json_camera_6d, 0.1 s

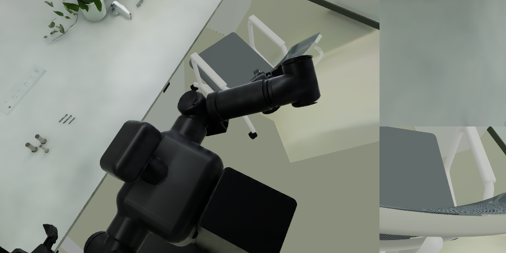R 320 -221 1368, 15 -29 94, 55 82 17, 35. L -573 398 1094, -57 -26 78, 68 -68 28, 108. Camera 1272, 0 -40 -92
{"right": {"position": [0.320, -0.221, 1.368], "rotation": [0.823, -0.493, -0.281, 0.548, 0.820, 0.167], "gripper": 0.035}, "left": {"position": [-0.573, 0.398, 1.094], "rotation": [-0.456, -0.687, -0.566, 0.680, -0.679, 0.277], "gripper": 0.108}}

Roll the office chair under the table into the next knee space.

{"right": {"position": [0.318, -0.235, 1.372], "rotation": [0.816, -0.508, -0.277, 0.564, 0.805, 0.184], "gripper": 0.000}, "left": {"position": [-0.573, 0.398, 1.094], "rotation": [-0.456, -0.687, -0.566, 0.680, -0.679, 0.277], "gripper": 0.108}}
